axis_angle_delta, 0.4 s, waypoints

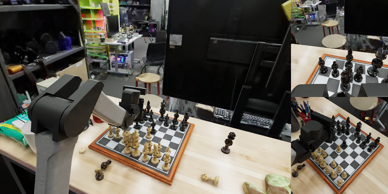R 530 31 96, 91 20 -35, 21 -98 -2, 12. Camera -73 -256 566, 81 33 -49, 39 -92 3

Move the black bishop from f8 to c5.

position: 0.4 -0.1 0.2; rotation: -0.18 -0.85 -0.49 2.1; gripper: 0.6
